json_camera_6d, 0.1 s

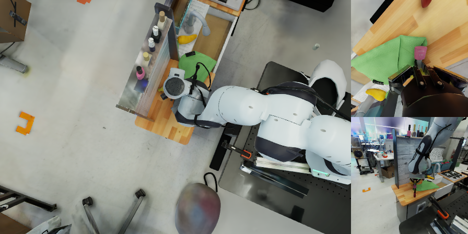R -12 -130 1246, -3 -6 100, -84 54 1, 16. Camera 1259, 0 -5 -100
{"arm": {"position": [-0.012, -0.130, 1.246], "rotation": [0.544, 0.837, 0.063, -0.839, 0.545, 0.006], "gripper": 0.016}}

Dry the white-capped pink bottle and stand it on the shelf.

{"arm": {"position": [-0.011, -0.130, 1.243], "rotation": [0.546, 0.836, 0.057, -0.838, 0.546, 0.011], "gripper": 0.000}}
